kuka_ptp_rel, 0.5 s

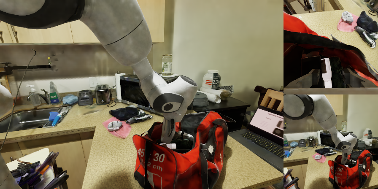R joints -46 36 30 -114 3 139 -102, 572 -126 150, -1 35 -94, 81 55 20, 44. Camera 162 -434 515, 63 71 -33, 74 -67 -3

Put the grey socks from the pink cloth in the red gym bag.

PTP_REL {A1 9.15, A2 -8.71, A3 2.77, A4 -11.51, A5 -3.32, A6 8.36, A7 11.90}
GRIP(46.7)
